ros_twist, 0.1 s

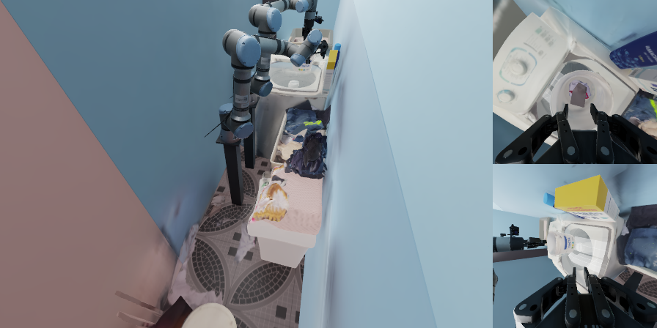R 410 255 1141, -11 77 -63, 13 -62 -77, 20. L 381 659 1101, 0 2 -100, 53 -85 -2, 51. Camera 440 -1329 1738, -20 66 -73, 97 26 -4

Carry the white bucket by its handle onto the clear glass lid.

right_twist: {linear: {x: 0.000, y: 0.000, z: 0.000}, angular: {x: 0.00, y: 0.00, z: 0.00}}
right_gripper: {position: 0.021}
left_twist: {linear: {x: 0.002, y: -0.002, z: -0.007}, angular: {x: 0.00, y: 0.00, z: 0.00}}
left_gripper: {position: 0.051}
